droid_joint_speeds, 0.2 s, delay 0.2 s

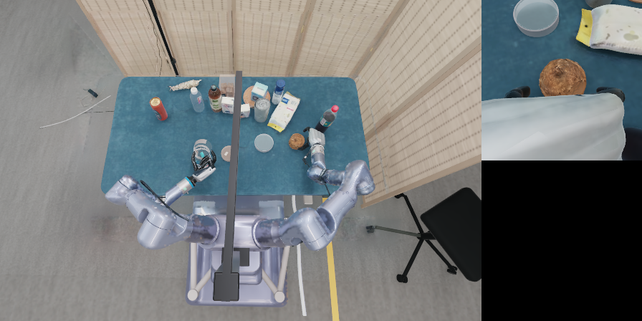R joints 41 -79 9 -83 -27 52 -13, 469 -317 57, 18 59 -79, 96 -29 1, 94, tips -15 75 134, -22 157 138, -27 79 86, -39 82 70, -56 79 65. L joints -32 -96 15 -78 99 79 131, 354 176 137, 96 27 -4, 24 -91 -35, 77, tips 12 84 128, 27 149 139, 30 80 88, 41 82 68, 57 79 64. Camera -34 -14 1213, 31 1 -95, 4 -100 0

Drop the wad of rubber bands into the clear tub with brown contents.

[0.03, -0.16, 0.00, 0.15, 0.02, 0.01, -0.01, 0.05, 0.000, 0.000, 0.000, 0.000, 0.000, 0.000, 0.000, 0.000, 0.000, 0.000, 0.000, 0.000, 0.000, 0.000, 0.000, -0.09, 0.07, -0.10, -0.47, -0.17, -0.07, -0.33, 0.42, 0.000, 0.000, 0.000, 0.000, 0.000, 0.000, 0.000, 0.000, 0.000, 0.000, 0.000, 0.000, 0.000, 0.000, 0.000]
